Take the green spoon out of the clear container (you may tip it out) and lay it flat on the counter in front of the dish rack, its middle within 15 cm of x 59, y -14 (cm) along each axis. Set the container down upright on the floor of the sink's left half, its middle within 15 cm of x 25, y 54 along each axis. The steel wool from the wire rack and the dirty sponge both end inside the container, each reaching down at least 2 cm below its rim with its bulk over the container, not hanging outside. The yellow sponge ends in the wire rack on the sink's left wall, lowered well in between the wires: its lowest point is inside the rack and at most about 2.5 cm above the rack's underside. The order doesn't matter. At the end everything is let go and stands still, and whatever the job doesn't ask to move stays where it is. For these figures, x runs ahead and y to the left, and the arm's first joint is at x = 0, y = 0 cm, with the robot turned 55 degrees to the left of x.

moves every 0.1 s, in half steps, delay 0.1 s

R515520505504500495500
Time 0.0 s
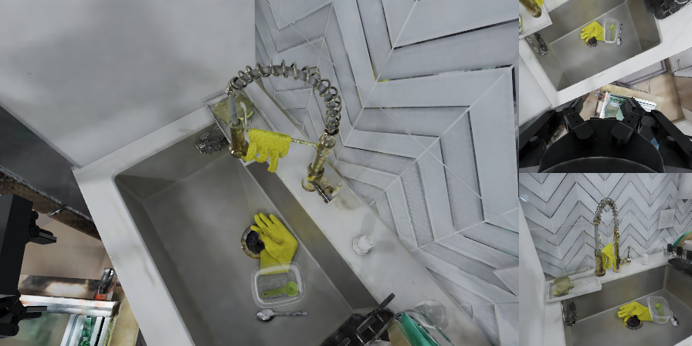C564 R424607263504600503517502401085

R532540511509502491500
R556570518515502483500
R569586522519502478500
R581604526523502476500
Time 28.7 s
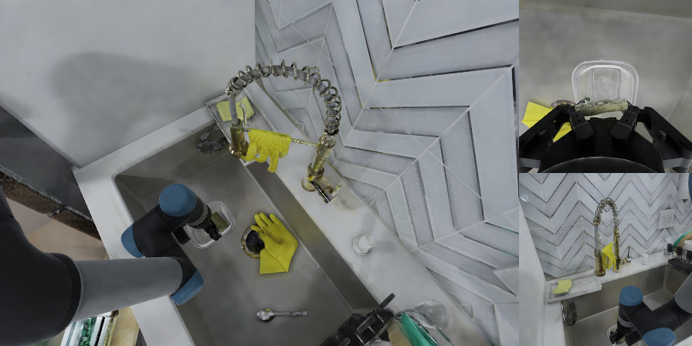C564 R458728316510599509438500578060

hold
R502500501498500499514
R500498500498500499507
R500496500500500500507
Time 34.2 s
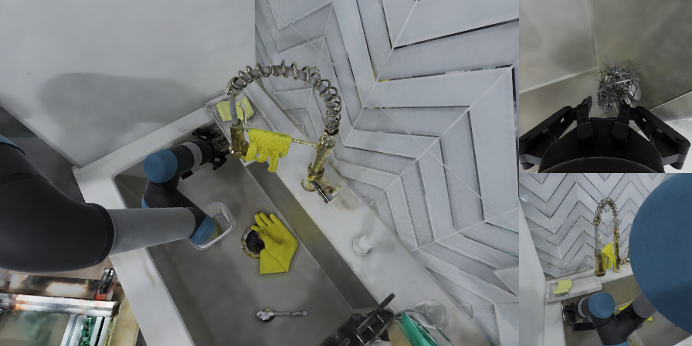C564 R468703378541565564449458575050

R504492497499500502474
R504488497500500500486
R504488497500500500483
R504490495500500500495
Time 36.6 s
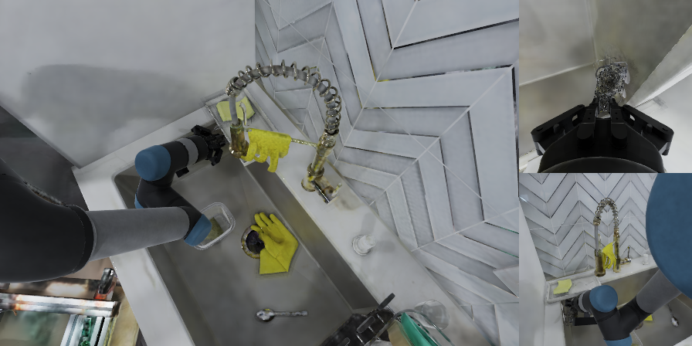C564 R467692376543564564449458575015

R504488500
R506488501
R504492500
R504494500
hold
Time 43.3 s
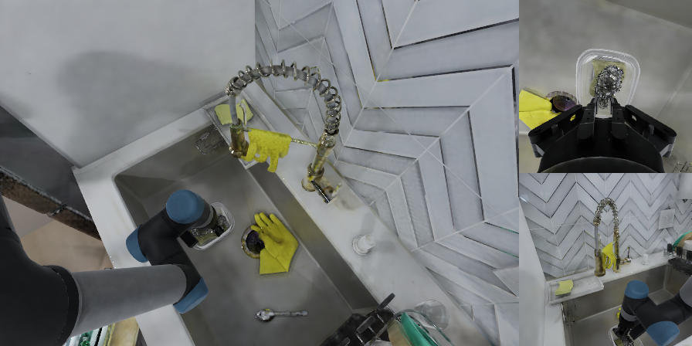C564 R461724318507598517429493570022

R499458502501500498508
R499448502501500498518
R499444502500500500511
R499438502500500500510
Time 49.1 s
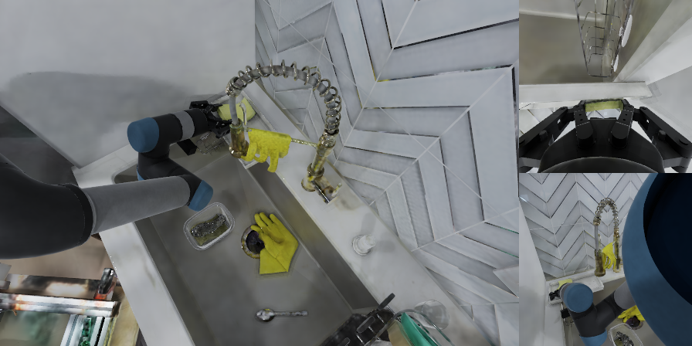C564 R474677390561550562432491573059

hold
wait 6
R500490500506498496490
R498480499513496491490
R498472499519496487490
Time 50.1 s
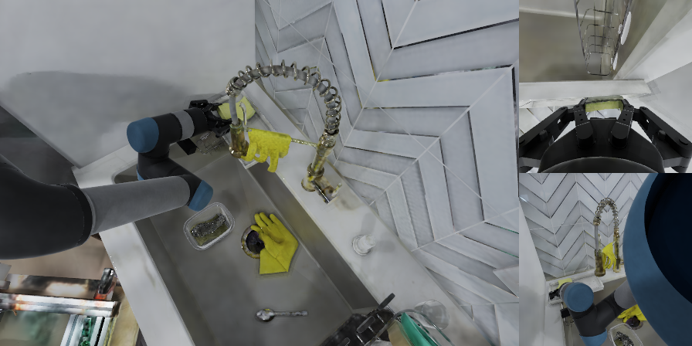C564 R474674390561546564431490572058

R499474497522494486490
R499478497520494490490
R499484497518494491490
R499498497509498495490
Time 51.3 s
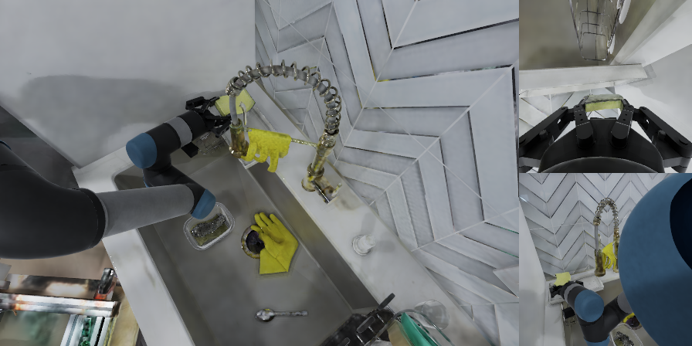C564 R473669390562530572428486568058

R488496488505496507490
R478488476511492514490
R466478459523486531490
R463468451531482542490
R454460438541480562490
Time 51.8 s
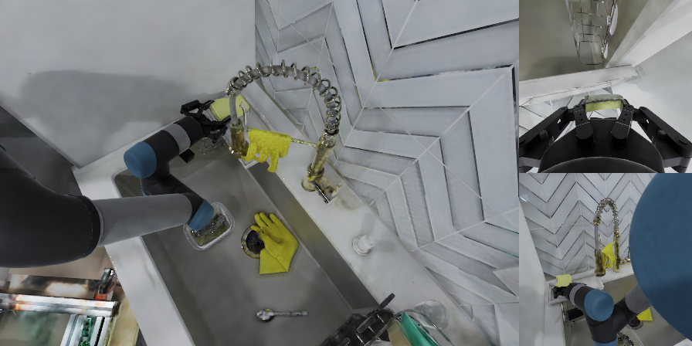C564 R468667384551531580427466560058

R449452431544480574490
R444448427542488593490
R443448428536492600490
R450462438530500608490
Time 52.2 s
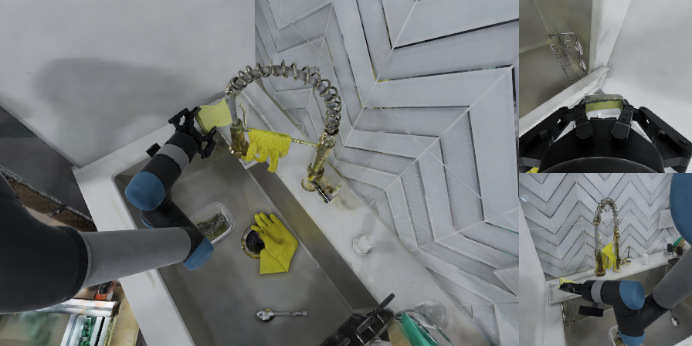C564 R458660371526530592455419539058

R458480449525502610490
R470504466520504612490
R479518474520506610490
R491534487518508597490
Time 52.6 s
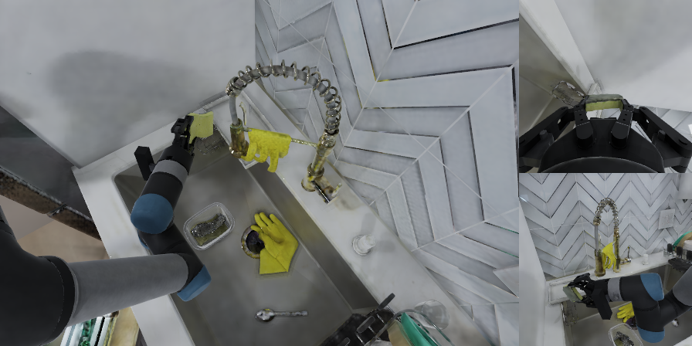C564 R451660363507528596521406526058

R498542490516512587490
R510550503512514568490
R517554510509520555490
R519546516506514529490
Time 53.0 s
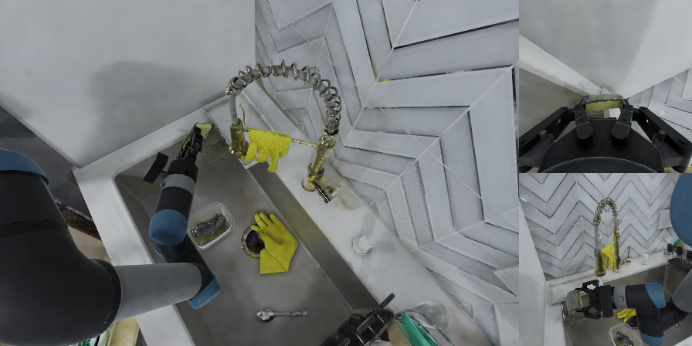C564 R452670363503522597564425515058

R513538515505510513490
R506520510
R502508505
hold
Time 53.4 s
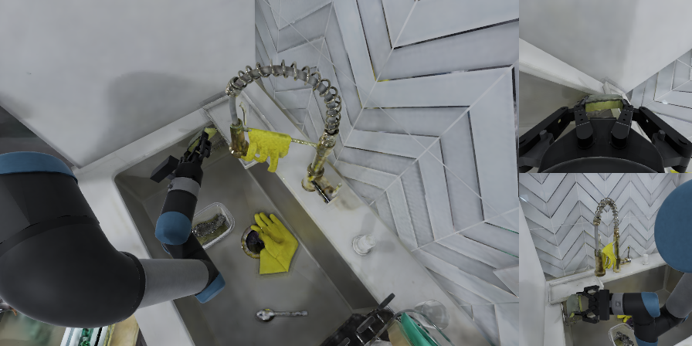C564 R454675365506520598569429510057

hold
R504510506
R506520512502500496490
R507532517
R507534517504502495490
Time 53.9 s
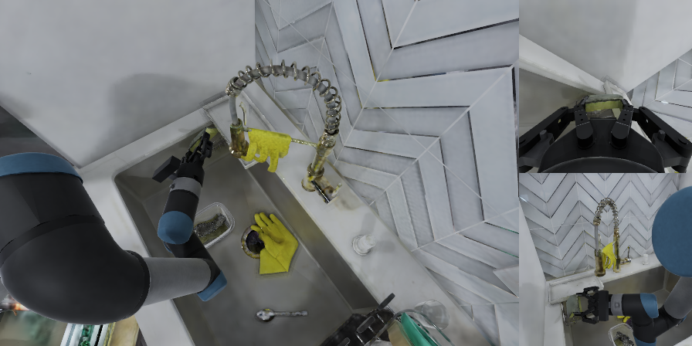C564 R455678366507520598568428510057

R508534515504502495490
R508530515504502495490
R506528514
R506528514502500496490
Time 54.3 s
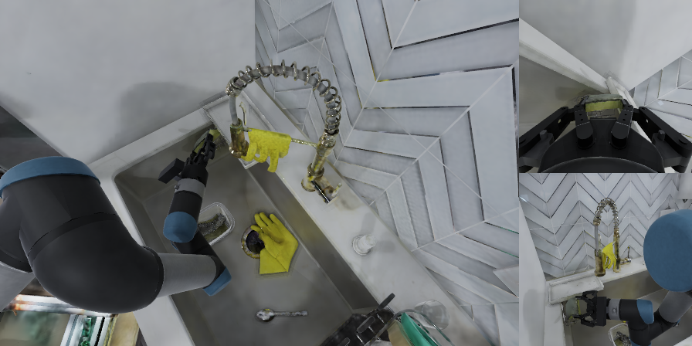C564 R456683369508517598567426507057

R503518508
R500508504
hold
hold
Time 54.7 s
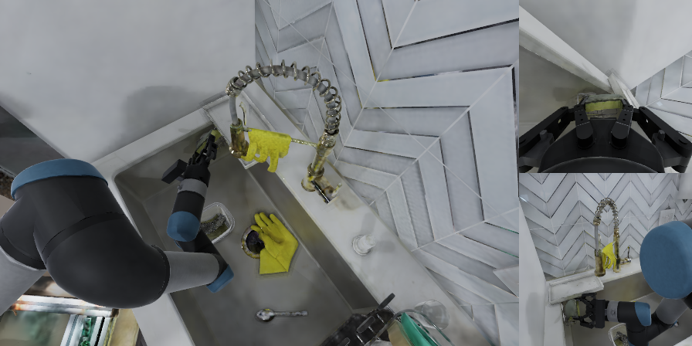C564 R457686370508517598566425507057

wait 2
R501500498500500500516
R501500498500500500516
R501500498500500500516
R500500500500500500512
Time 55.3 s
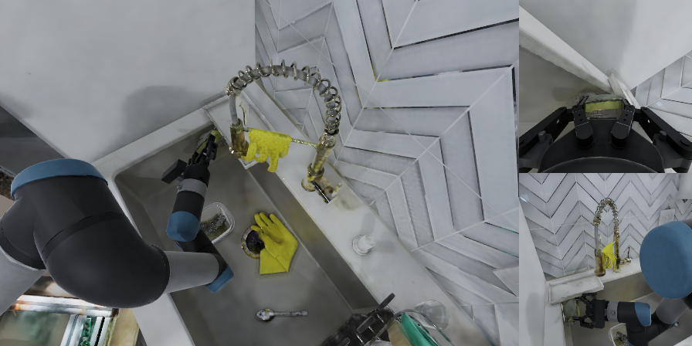C564 R457686370508517598566425507072

R499496484
R498494468
R503482448
R508472442
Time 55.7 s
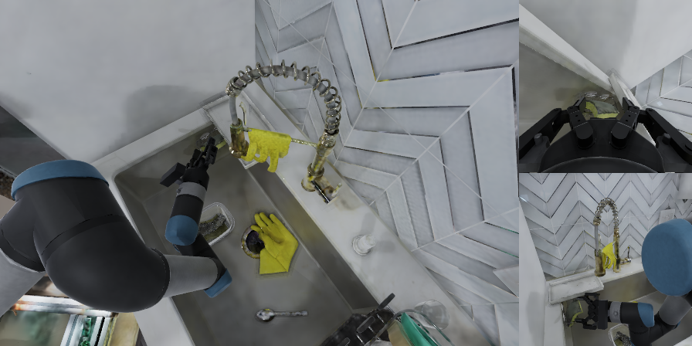C564 R456686367508517598566425507073

R514462449
R516462461
R511472481
R506484492
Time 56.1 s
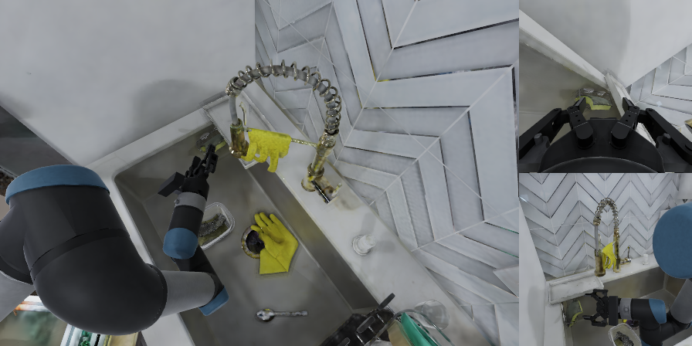C564 R458680358508517598566425507073

R503494499
R503494499
R502494501
R502494501
hold
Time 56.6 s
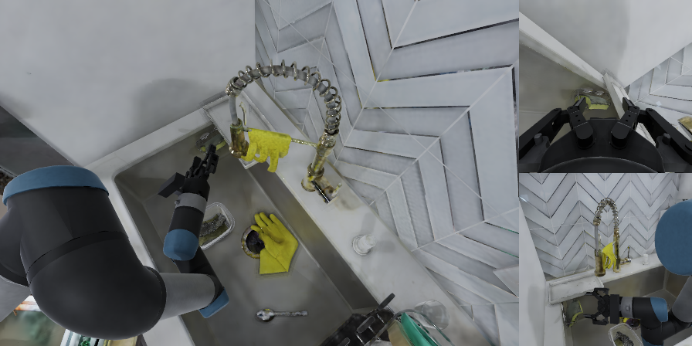C564 R459680358508517598566425507073

hold
hold
hold
hold
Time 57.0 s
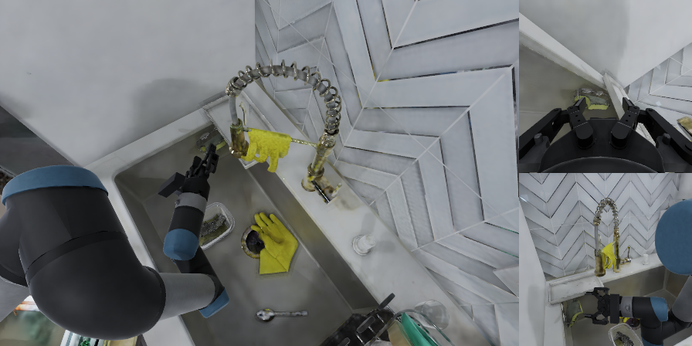C564 R459679358508517598566425507073

hold
hold
hold
hold
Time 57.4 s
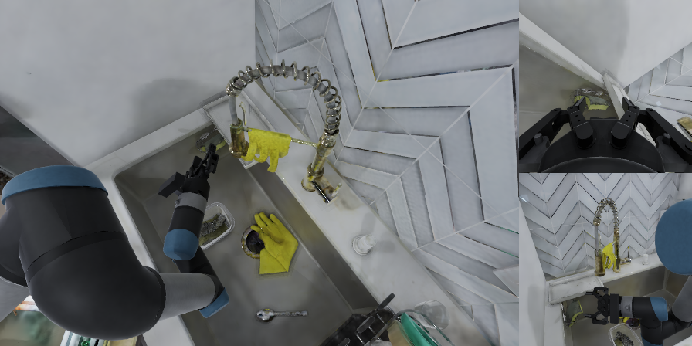C564 R459679358508517598566425507073

hold
hold
hold
hold
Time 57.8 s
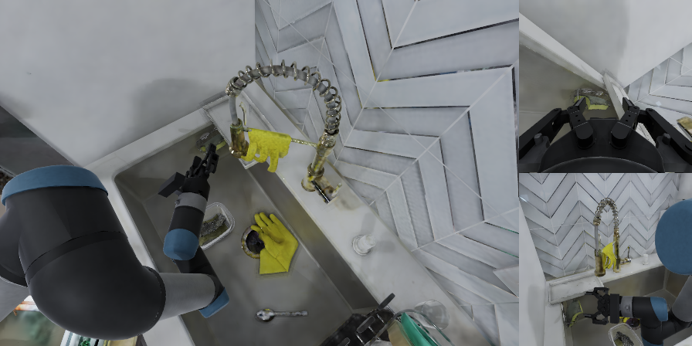C564 R459679358508517598566425507073

hold
hold
hold
hold
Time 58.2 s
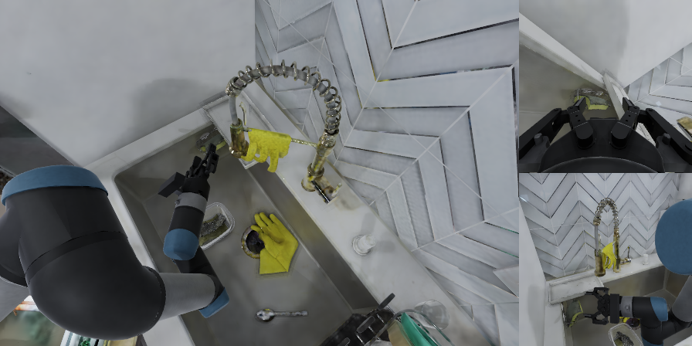C564 R459679358508517598566425507073

done
